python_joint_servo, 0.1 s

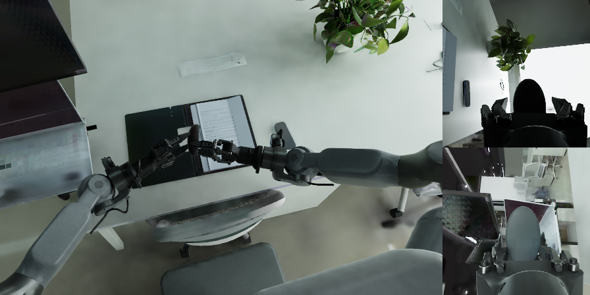R joints 10 34 -86 95 150 -9 -41, 506 -5 292, 43 90 1, 6 -2 -100, 54. L joints 15 -42 42 -81 -131 32 27, 533 8 295, 34 -94 -1, -7 -3 100, 77. Camera 121 23 1092, 41 -11 -90, -27 -96 0
right.servo_j([0.182, 0.587, -1.499, 1.657, 2.623, -0.156, -0.713])
right.gripper.move(0.054)
left.servo_j([0.257, -0.737, 0.740, -1.415, -2.282, 0.565, 0.470])
left.gripper.move(0.077)

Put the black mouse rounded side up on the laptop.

right.gripper.move(0.014)
left.servo_j([0.247, -0.754, 0.752, -1.406, -2.287, 0.560, 0.464])
left.gripper.move(0.078)
